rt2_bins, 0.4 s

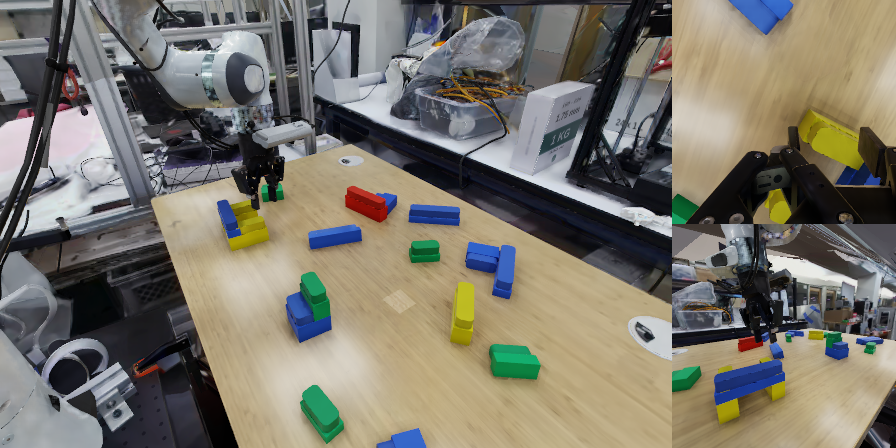R 454 308 111, -9 -12 -99, -93 -35 12, 51. Camera 224 -384 508, 44 71 -56, 83 -55 -5

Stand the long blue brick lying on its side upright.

0 158 107 124 121 143 181 108
